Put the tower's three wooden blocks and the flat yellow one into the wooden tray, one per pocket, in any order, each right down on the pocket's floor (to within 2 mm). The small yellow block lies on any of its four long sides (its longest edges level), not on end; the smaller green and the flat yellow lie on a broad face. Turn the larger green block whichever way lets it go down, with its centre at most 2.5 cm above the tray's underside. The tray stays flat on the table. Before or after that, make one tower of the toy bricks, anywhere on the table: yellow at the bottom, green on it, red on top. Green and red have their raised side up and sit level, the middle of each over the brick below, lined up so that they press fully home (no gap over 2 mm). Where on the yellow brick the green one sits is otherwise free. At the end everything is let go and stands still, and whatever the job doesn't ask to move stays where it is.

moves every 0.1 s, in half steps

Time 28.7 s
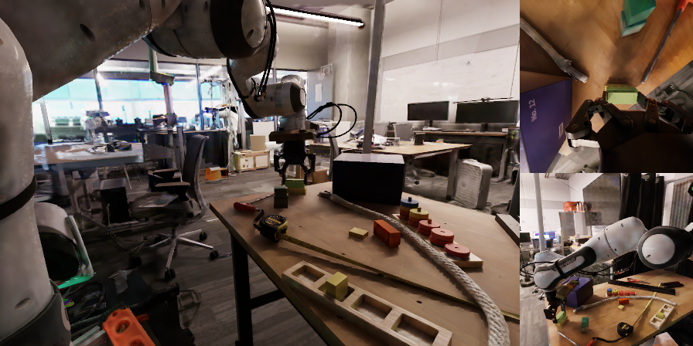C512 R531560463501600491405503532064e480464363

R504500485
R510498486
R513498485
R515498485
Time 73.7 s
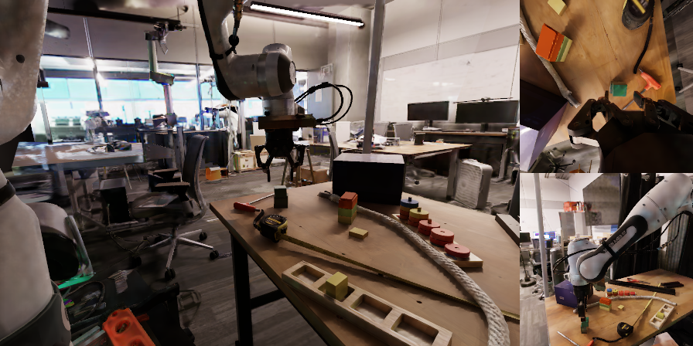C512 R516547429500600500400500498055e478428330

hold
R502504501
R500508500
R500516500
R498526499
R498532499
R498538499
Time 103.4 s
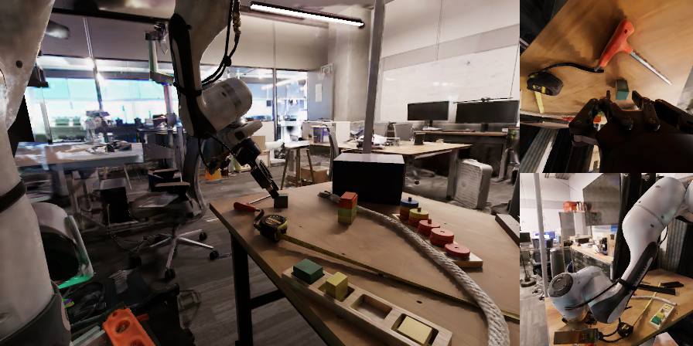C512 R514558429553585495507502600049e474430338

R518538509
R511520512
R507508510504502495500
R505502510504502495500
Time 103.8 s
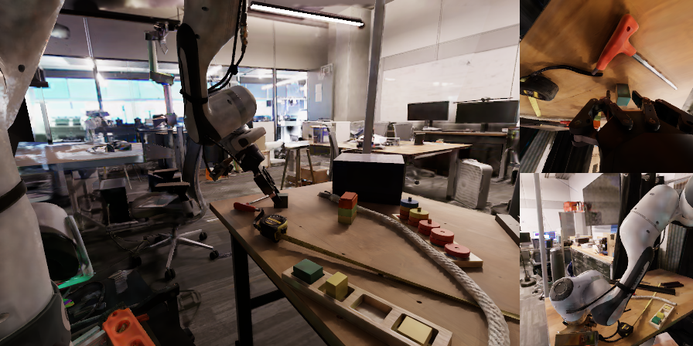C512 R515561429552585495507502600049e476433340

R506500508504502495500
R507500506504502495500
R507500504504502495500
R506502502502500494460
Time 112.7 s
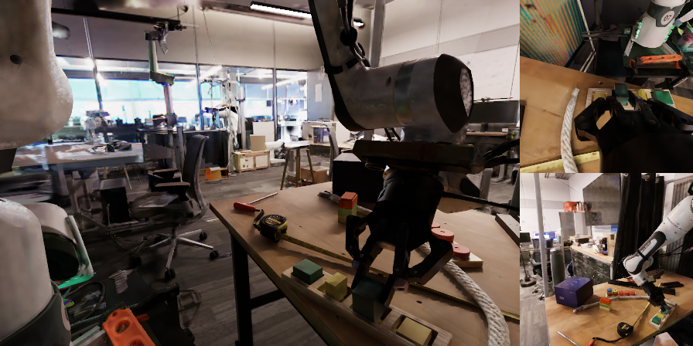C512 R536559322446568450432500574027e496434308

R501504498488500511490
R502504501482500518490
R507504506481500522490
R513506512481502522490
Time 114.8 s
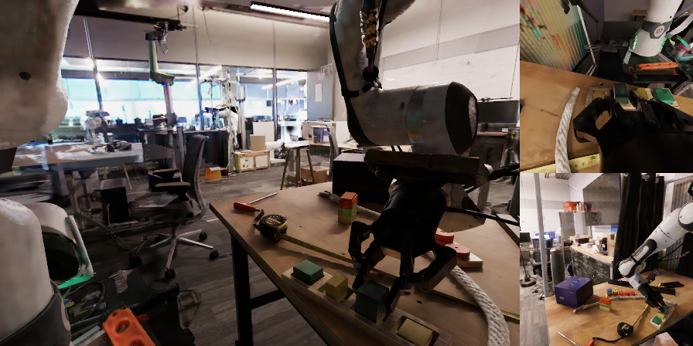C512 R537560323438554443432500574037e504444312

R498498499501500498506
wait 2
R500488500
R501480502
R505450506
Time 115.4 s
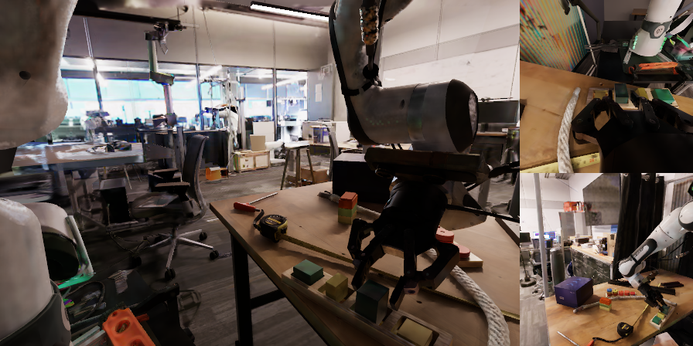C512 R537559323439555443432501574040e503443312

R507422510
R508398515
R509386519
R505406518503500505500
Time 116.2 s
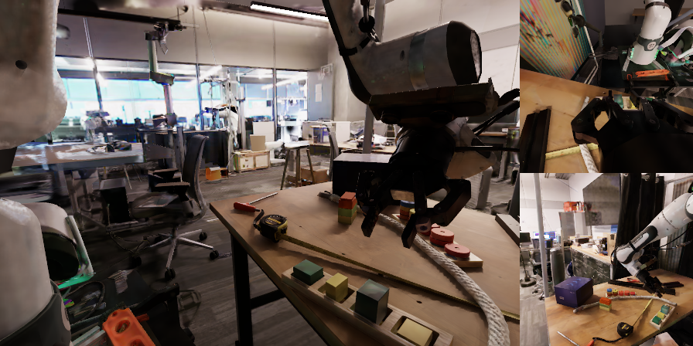C512 R540540325441556442432504573040e497436312

R494494505504500509500
R494496505504500507500
R496496505504500507500
R496496505502502507500
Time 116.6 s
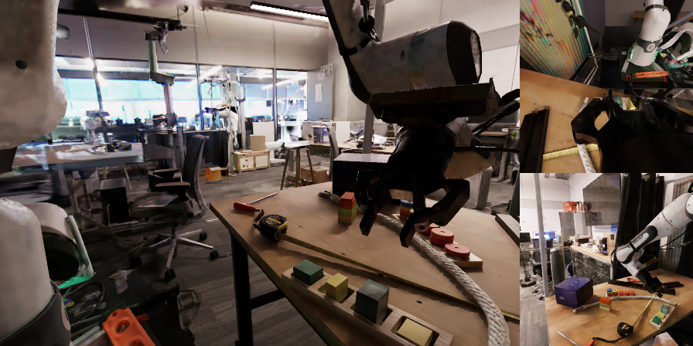C512 R540539325440555443432502573040e497436312

R498498506
R501502504
R503504503
R502506501
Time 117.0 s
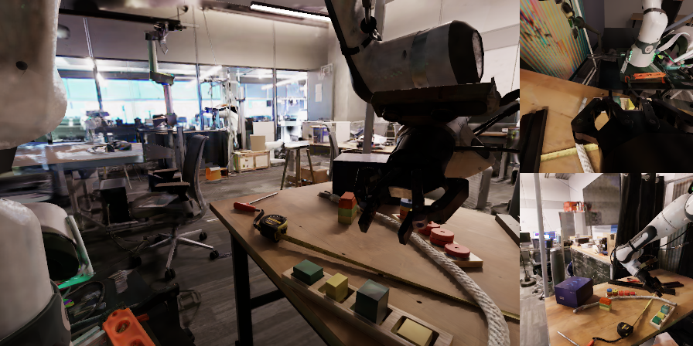C512 R539539325438555443432500574040e498437312

hold
hold
hold
hold
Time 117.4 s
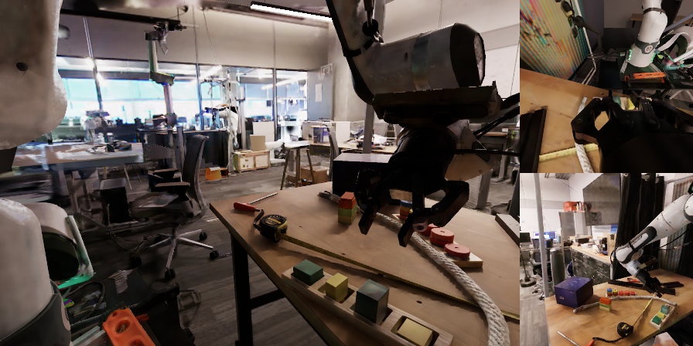C512 R540539326438554443432500574040e498438312

hold
hold
hold
hold
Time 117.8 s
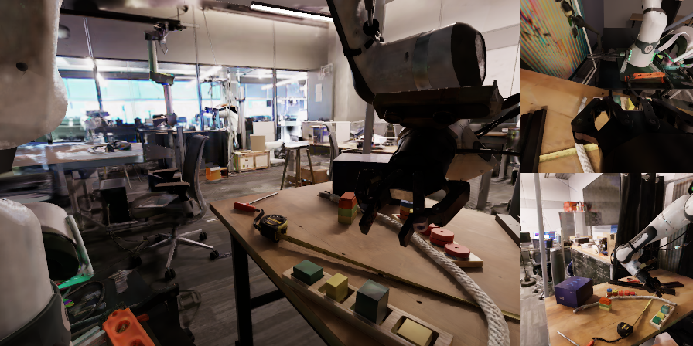C512 R540539325438555444433500574040e498438312

hold
hold
hold
hold
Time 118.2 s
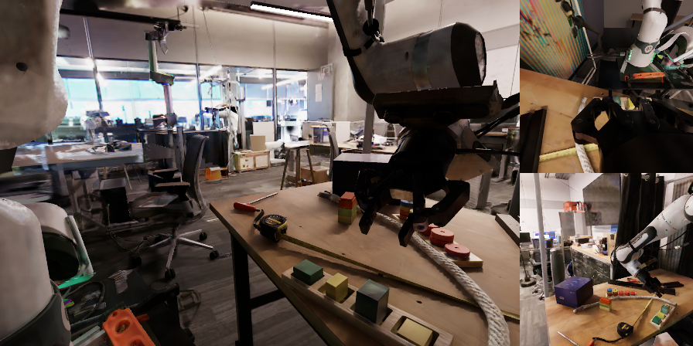C512 R540539325438555444433500574040e498438312

hold
hold
hold
hold
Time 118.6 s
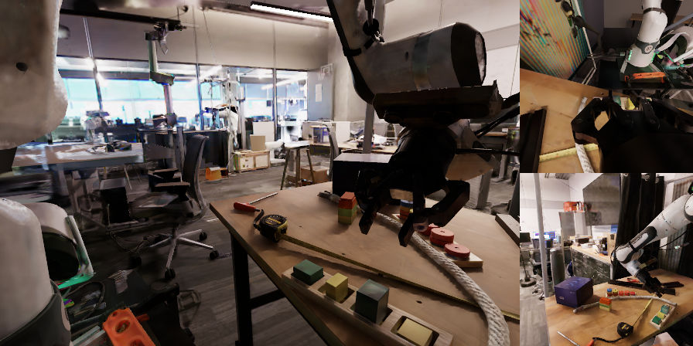C512 R540539325438555444433500574040e498438312

done
